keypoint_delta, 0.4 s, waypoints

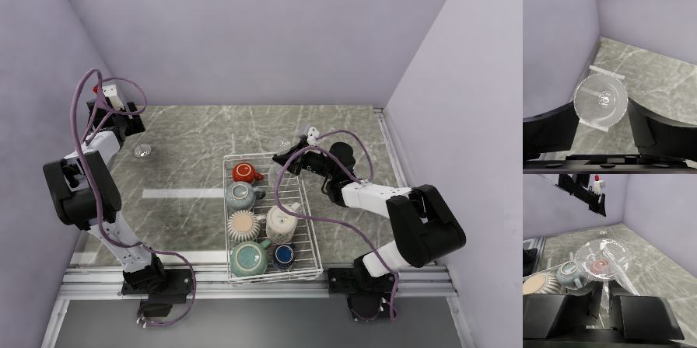R 58 645 449, -91 -1 41, 41 0 91, 9. L -469 700 613, -28 51 81, 94 0 33, 83. Camera 854, 1 86 51, 100 -1 0

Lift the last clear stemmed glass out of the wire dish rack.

R500500500504500508496500492 L501497499503500500495500497
